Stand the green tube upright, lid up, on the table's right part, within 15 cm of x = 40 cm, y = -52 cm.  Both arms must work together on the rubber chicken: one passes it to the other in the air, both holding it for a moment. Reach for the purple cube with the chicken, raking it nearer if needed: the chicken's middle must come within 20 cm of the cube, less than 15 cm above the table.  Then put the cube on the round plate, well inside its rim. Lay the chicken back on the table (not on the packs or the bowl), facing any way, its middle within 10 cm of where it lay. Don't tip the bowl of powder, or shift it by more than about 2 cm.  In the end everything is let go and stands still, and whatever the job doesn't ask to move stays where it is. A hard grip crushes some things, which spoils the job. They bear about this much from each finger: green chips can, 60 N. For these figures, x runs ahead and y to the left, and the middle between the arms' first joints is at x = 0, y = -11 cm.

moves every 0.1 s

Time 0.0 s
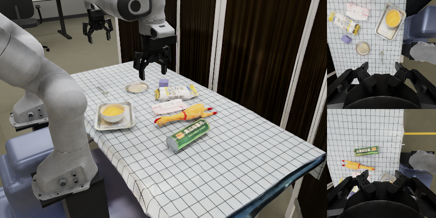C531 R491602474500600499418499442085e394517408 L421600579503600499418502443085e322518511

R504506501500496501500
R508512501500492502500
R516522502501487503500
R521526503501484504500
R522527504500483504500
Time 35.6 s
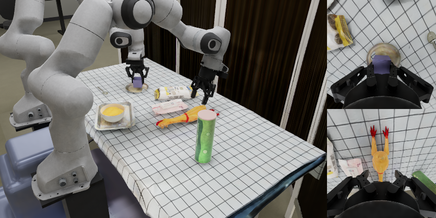C531 R539653520470592475545490411084e469543474 L464667601499600499400499509040e379528576

L498507500
L497506501
L497506500
L497506499
L498505500
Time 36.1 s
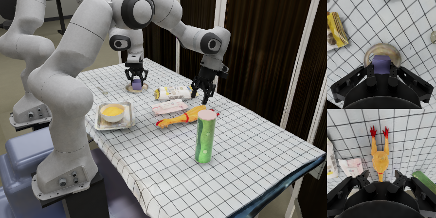C531 R539653520470592475545490411084e469543474 L463670601500600499400500509040e380530577

L499502501
hold
hold
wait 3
L499498500500500500535
L499497500500500500535
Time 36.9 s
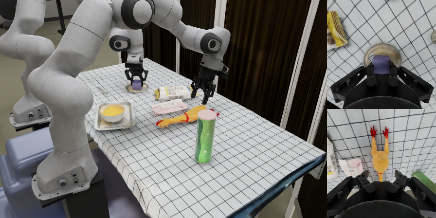C531 R539653520470592475545490411084e469543474 L462671601500600500400500509044e380529576

L499486500500500500535
L500475499500500500527
L499458499500500500519
L498450498500500500511
L497457498
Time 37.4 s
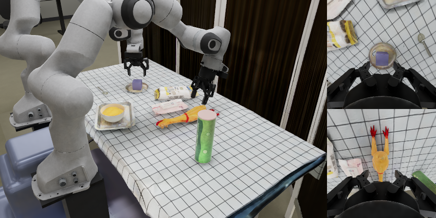C531 R539653520470592475545490411084e469543474 L463654602500600501400500509075e375522568

L498468498
L500488497
L499497499
hold
hold
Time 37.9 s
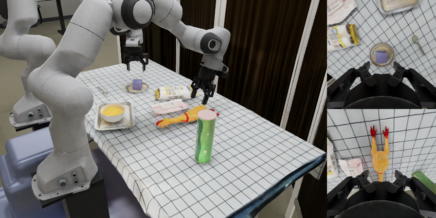C531 R539653520470592475545490411084e469543474 L462648601500600500400500509075e373519563

hold
hold
hold
hold
hold
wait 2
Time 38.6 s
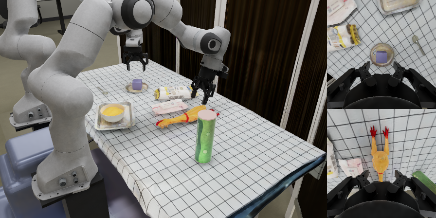C531 R539653520470592475545491411084e469543474 L462648601500600500400500509075e373519563

hold
hold
hold
hold
hold
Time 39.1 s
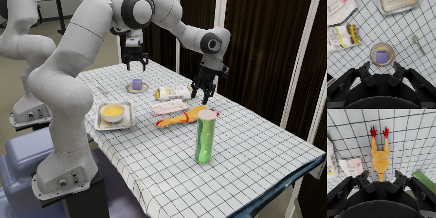C531 R539653520470592475545491411084e469543474 L462648601500600500400500509075e373519563

done
